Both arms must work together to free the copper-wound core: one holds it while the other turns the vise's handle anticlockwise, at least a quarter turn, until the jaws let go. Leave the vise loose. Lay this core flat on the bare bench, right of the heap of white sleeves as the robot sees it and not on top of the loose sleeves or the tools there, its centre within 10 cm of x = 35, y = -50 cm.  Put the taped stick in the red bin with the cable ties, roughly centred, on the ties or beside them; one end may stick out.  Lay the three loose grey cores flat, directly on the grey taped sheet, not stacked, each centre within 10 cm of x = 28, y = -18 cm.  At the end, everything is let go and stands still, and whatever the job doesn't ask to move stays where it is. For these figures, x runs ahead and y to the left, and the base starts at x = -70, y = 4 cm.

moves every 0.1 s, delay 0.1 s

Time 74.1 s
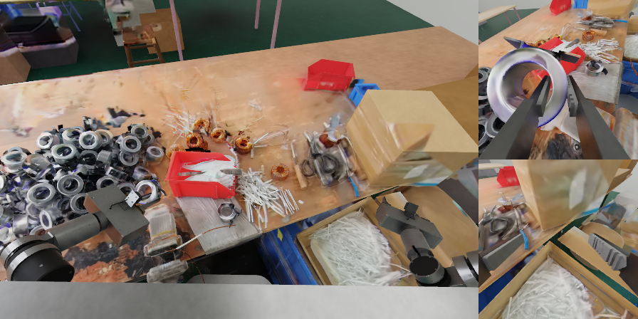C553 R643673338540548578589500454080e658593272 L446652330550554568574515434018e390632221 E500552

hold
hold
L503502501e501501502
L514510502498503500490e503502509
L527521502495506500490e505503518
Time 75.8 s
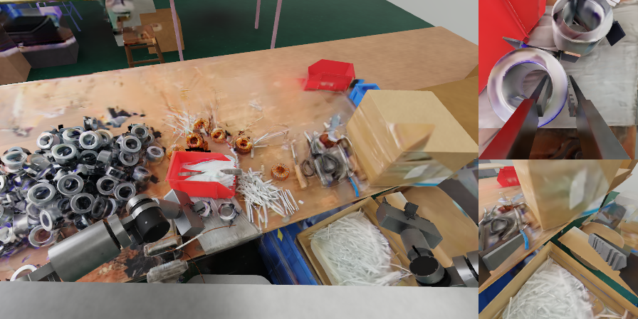C553 R643673338540548578589500454080e658593272 L477699336544585527552500415018e404628264 E500552

L498503503e502498504
hold
hold
hold
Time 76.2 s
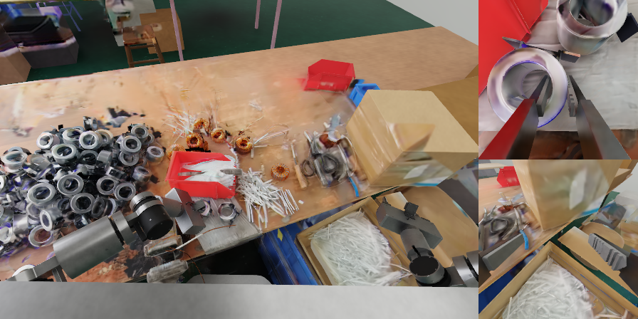C553 R643673338540548578589500454080e658593272 L477699336543586527552501415018e405627266 E500552

hold
L500499500500500500525
L500499499500500500525
L499485499500500499514
L498471500e486499504
L486466496503494494500e471506488
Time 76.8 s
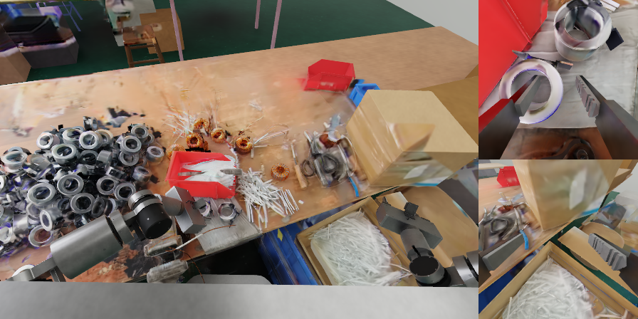C553 R643673338540548578589500454080e658593272 L478692336545585527552500415042e401628264 E500552

L473467493505490490500
L466470489505489489500
L467469490505489489500
L466471488505489489500
